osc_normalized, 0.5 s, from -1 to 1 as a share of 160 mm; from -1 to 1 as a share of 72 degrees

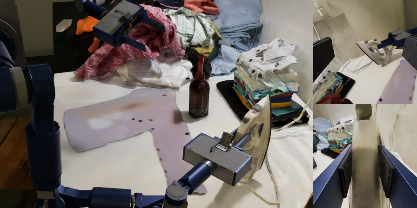R 592 -328 152, 91 42 -1, 42 -91 -6, 26. L 479 -1 345, 41 -90 -13, -86 -34 -38, 86. Camera -62 -1105 842, 39 77 -51, 89 -45 0

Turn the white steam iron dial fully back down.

[-0.143, -0.059, -0.023, 0.010, -0.009, -0.005, 0.65, 0.000, 0.000, 0.000, 0.000, 0.000, 0.000, -1.00]
